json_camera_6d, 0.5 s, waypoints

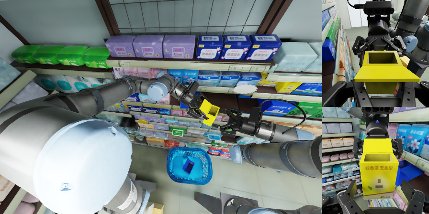R 275 53 604, -79 -23 57, 52 -74 43, 88. L 245 31 604, 81 58 -1, -53 73 -43, 63. Camera 765, -10 -55 -83
{"right": {"position": [0.275, 0.053, 0.604], "rotation": [-0.321, -0.637, -0.701, 0.521, -0.737, 0.431], "gripper": 0.088}, "left": {"position": [0.245, 0.031, 0.604], "rotation": [0.242, -0.353, -0.904, -0.530, 0.732, -0.427], "gripper": 0.063}}

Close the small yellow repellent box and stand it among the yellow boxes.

{"right": {"position": [0.267, 0.051, 0.608], "rotation": [-0.257, -0.616, -0.745, 0.516, -0.739, 0.433], "gripper": 0.088}, "left": {"position": [0.245, 0.031, 0.604], "rotation": [0.242, -0.354, -0.904, -0.530, 0.732, -0.428], "gripper": 0.023}}
